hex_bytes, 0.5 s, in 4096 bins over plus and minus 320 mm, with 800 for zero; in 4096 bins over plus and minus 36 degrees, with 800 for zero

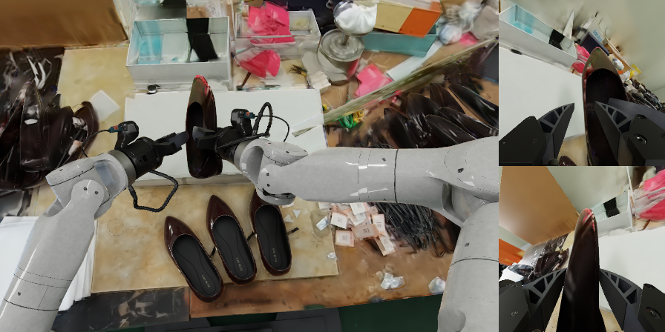R -100 696 397, -62 47 63, 76 57 32, 47. L -161 707 393, 53 49 70, 77 -62 -15, 44. Camera 915, 0 91 41, 100 0 0

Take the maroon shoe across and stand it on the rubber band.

800800800800800800F5080180484B7FA8067FA849
